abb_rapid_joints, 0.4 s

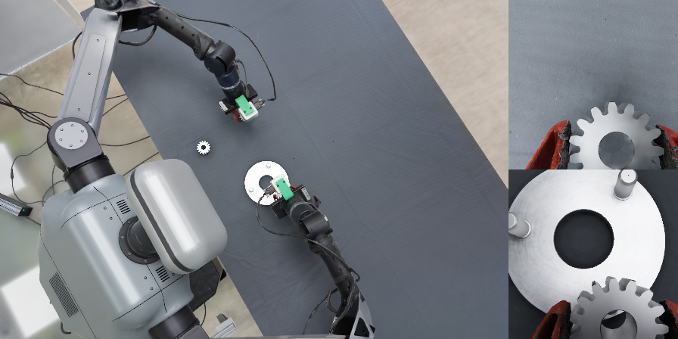R joints 18 143 -59 -21 -58 -7, 350 -61 75, -1 50 -87, 100 3 1, 42. L joints -19 126 -66 4 53 33, 378 204 63, 0 -49 -87, -100 -3 1, 42. Camera 246 -61 1231, 6 9 -99, 86 -52 0
T_ROB_R: MoveAbsJ [18.0,142.6,-58.6,-21.5,-58.0,-6.6], vmax, fine, tool0;
T_ROB_R: g_MoveTo 41.8;
T_ROB_L: MoveAbsJ [-19.1,125.8,-65.5,4.5,52.8,33.2], vmax, fine, tool0;
T_ROB_L: g_MoveTo 41.7;

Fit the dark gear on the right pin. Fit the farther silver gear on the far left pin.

T_ROB_R: MoveAbsJ [16.8,142.6,-59.5,-22.2,-57.3,-7.7], vmax, fine, tool0;
T_ROB_R: g_MoveTo 0.0;
T_ROB_L: g_MoveTo 0.0;
